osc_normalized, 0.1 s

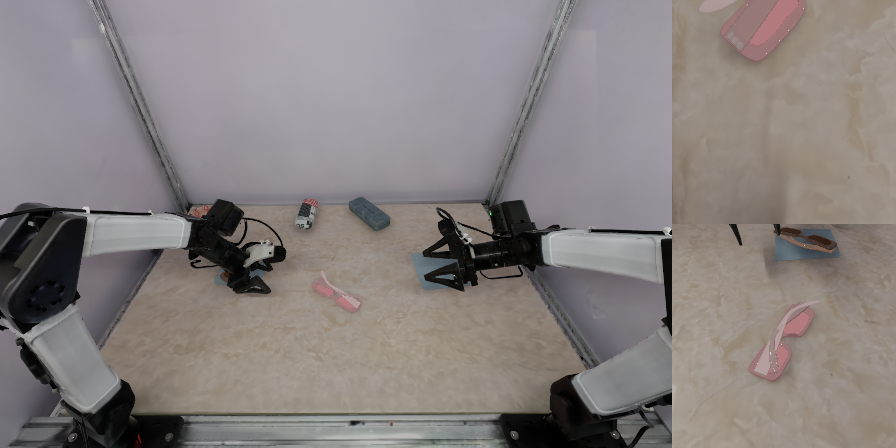R 288 -206 166, 16 91 -39, 98 -18 -2, 68. L 319 181 86, 13 -56 -82, -99 -7 -10, 60. Camera -169 -4 667, 77 1 -64, 0 -100 -2

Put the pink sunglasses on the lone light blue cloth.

[0.000, 0.000, 0.000, 0.000, 0.000, 0.000, -0.43, -0.037, -0.084, -0.002, 0.041, -0.037, -0.087, -0.28]
